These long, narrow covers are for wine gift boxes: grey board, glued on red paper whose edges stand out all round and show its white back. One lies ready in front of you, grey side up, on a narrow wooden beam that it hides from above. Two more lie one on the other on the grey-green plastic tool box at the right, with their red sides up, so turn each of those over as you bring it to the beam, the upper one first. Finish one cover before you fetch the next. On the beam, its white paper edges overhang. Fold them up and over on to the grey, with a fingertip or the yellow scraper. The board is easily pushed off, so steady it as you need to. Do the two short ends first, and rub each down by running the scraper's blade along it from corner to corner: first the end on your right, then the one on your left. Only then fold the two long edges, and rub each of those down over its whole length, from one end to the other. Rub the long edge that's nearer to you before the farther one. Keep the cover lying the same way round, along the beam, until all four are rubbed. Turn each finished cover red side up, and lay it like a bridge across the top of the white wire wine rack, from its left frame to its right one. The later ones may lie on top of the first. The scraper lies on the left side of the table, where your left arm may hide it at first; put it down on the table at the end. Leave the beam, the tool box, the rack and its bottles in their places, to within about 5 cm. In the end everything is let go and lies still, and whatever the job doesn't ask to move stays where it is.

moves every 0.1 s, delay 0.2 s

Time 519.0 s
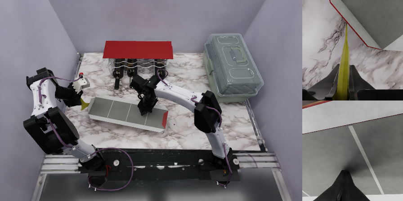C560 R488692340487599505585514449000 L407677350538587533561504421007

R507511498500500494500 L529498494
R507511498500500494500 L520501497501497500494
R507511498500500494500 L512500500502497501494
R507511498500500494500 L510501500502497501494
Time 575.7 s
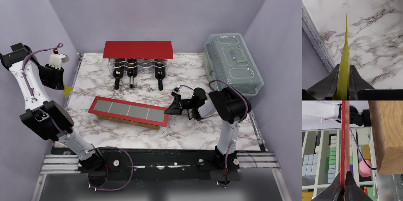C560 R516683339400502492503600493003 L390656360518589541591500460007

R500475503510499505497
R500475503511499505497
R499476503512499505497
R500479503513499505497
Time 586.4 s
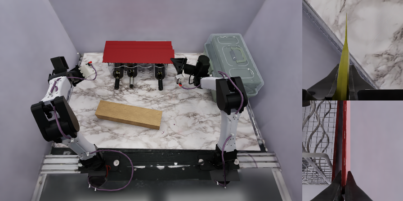C560 R527668415406502533497400496003 L395679396509566575543565437007

R500510500495501499497 L494515529510506511494
R501509499496501499497 L495509524509504508494
R501507499 L496510523508503507494
R501505498 L497514518505502505494
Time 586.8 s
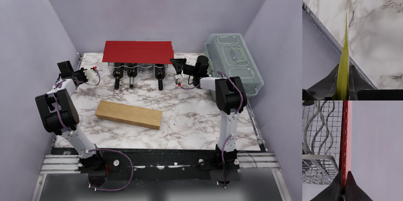C560 R527670416406503534496400499003 L393687403509562578533572440007

R501503499 L498515515503502504494
R501503499 L499510512503501504494
R501502499 L499507511503501503494
R501502499 L499505511503501503494
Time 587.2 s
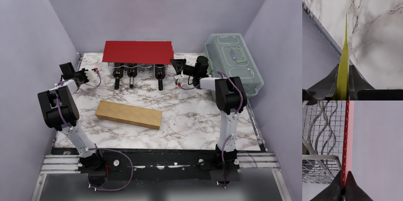C560 R527671415406504535496400498003 L392692406509561579532574440007

R501502499 L499506510503501503494
R501502499 L499507510503501503494
R501502499 L499507511503501503494
R501502499 L499504510503501503494
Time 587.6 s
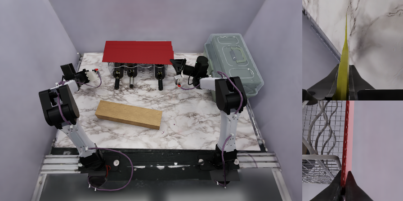C560 R527671415406504535495400498003 L392695408508560580531574441007

R500502499 L500502508502501503494
R500502499 L500499507502501503494
R499502499 L500497507503501503494
L500497507503501503494
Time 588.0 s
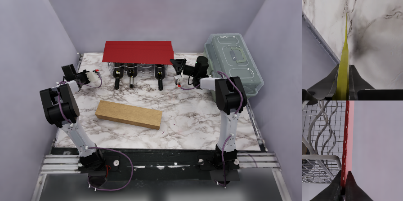C560 R527671415406504535495400498003 L391696408509560579531574441007

L500497507503501503494
L501498506502501502494
L501499504
L501499503
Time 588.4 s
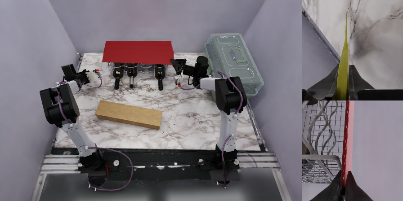C560 R527671415406504535495400498003 L391696409508559581530576442007

L501498503
L500497502
L499498502
L499498501
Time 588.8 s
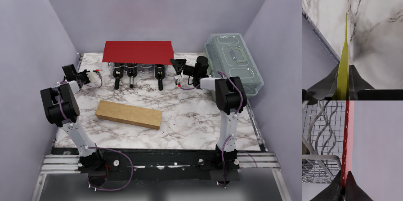C560 R527671415406504535495400498003 L392696410509559581529576442007

L498498501
L498497501
L498497501
L499498501
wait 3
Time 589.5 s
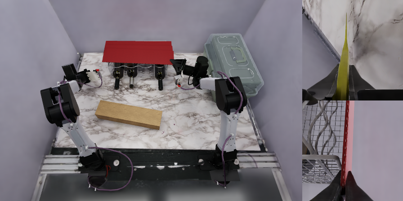C560 R527671415406504535495400498003 L392696410509558581529576442007

R500501499499500500540 L499507499
R500500499499500500540 L499513499
R500497499502500500540 L500516499
R499482503510499501513 L500518499
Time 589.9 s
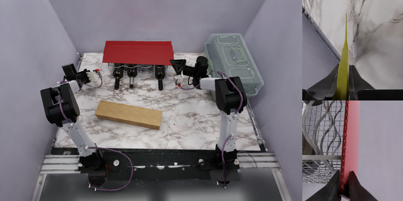C560 R527676414407508535495400508041 L392696410508558581529576442007

R499481503510499501509 L500515498
R499480503511499501500 L501512497
R499480503511499501500 L501510495499500500514
R499481503511500501500 L502509494499500500513
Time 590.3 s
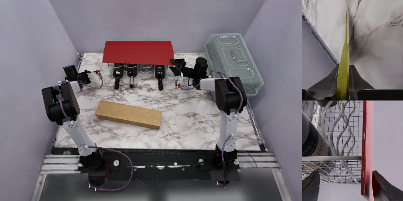C560 R527676414407508535495401509053 L391699411508558581529577443007

R499483503509500501500 L502509494498500500512
R499486502507500501500 L502510493
R500491502505500500500 L502511493
R500496501 L502510494
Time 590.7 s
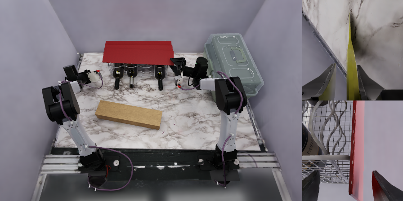C560 R527672415407505535496400502053 L391699412508557582528577443019

L502507495
L501503498500500500512
L501502499500500500512
L500500500500500500509
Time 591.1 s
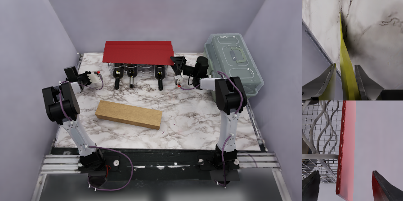C560 R527671415407504535496400499053 L391701410508559581529576442022

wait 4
R502501496 L502501498
R505501493 L504502494
R510501482 L508506487
R514501471 L510508481
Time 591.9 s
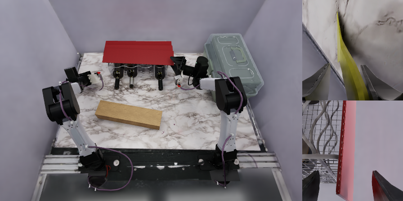C560 R527671415407504535495400499053 L392702409508559581529576442031

R516496459 L511504480
R517486455503499501500 L510498480
R513482460505499501500 L510499481
R508476460505498501500 L510500480
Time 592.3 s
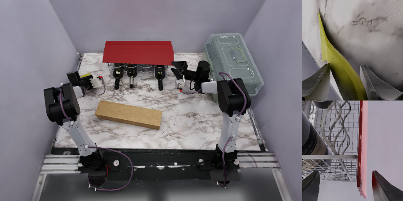C560 R530674406407507536495400504053 L394706405508558581527577442031

R505474460504498501500 L510502480499498498500
R505474458 L510502478498498497500
R503469460 L511503477498498497500
R501467463 L511504476497498496500
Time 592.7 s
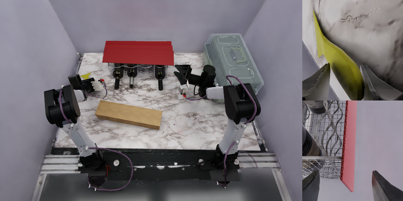C560 R532667395407505535495400501053 L397706400507557582525579444031

R499472467 L511504476497498496500
R499481471496500500500 L512502473497498496500
R499490475494500500500 L514499471497498496500
R498503483492500499500 L515488469497498496500
